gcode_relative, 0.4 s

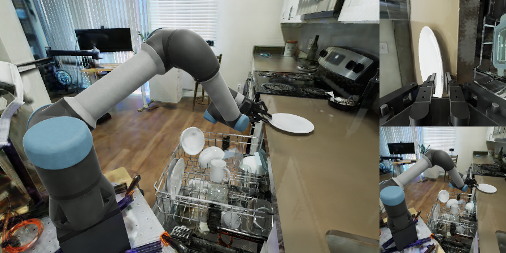R 825 15 26, 59 -68 -44, -27 35 -90, 17. Camera 32 -425 435, 51 71 -49, 81 -58 1

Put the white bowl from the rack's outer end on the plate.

G91 G1 X-48.5 Y58.2 Z17.7 A15.4 B6.1 C-2.4 S18.6
